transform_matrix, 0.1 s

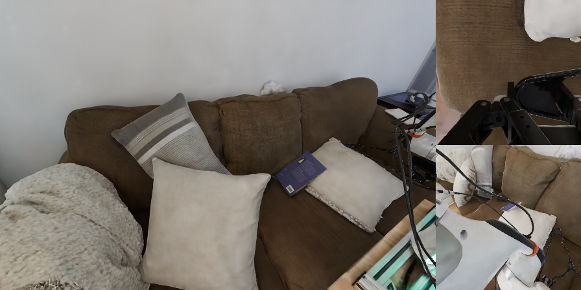R 216 -673 126, 4 -25 -97, 100 -2 4, 50. Camera 67 704 859, 69 -44 -57, -51 -86 5
matrix: 0.026 0.999 0.036 0.216 0.969 -0.016 -0.246 -0.673 -0.245 0.041 -0.969 0.126; gripper: 0.050

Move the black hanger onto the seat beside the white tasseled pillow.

matrix: 0.006 1.000 0.024 0.222 0.973 -0.001 -0.229 -0.682 -0.229 0.025 -0.973 0.085; gripper: 0.010
